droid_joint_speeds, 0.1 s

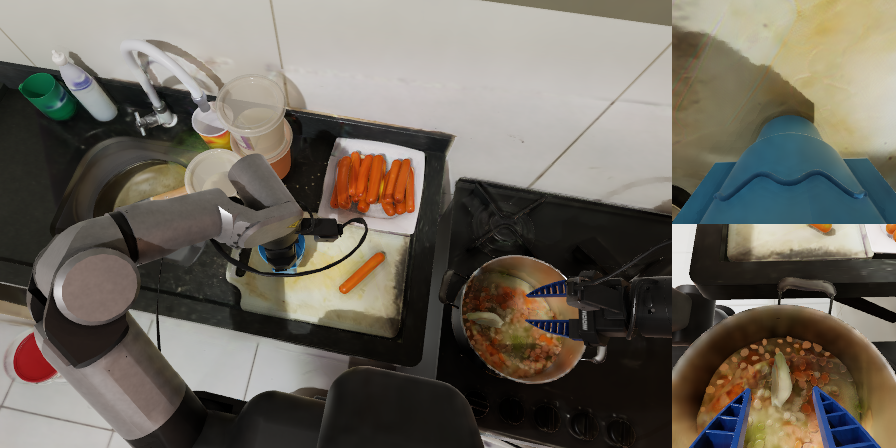R joints 84 -112 -91 -94 32 -82 2, 311 -295 269, 0 64 -76, 100 0 0, 43. L joints 36 155 45 -108 -49 -60 -63, 353 194 192, -1 0 -100, -94 -34 1, 19. Camera 117 40 1026, 36 7 -93, 18 -98 0

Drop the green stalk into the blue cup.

[0.00, 0.00, 0.00, 0.00, 0.00, 0.00, 0.00, 0.57, -0.30, -0.12, 0.12, 0.22, 0.21, -0.48, 0.13, 0.82]
